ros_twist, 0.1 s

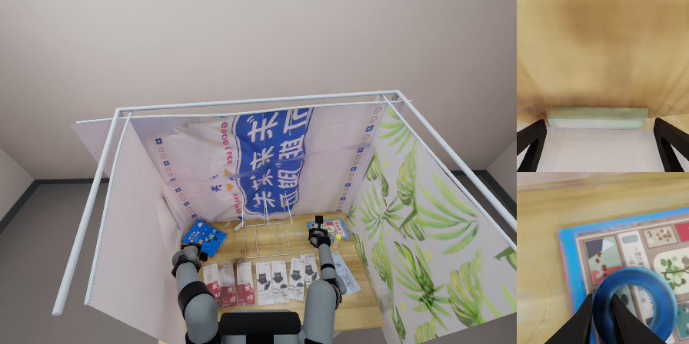R 577 -331 22, 64 -6 -76, -12 -99 -1, 17. L 428 424 17, -3 45 -89, -100 -5 1, 89. Camera -117 -12 1316, 68 0 -74, -2 -100 -3

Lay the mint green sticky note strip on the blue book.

right_twist: {linear: {x: -0.004, y: 0.001, z: -0.015}, angular: {x: 0.00, y: 0.00, z: 0.00}}
right_gripper: {position: 0.012}
left_twist: {linear: {x: 0.000, y: 0.003, z: -0.011}, angular: {x: 0.00, y: 0.00, z: 0.00}}
left_gripper: {position: 0.090}
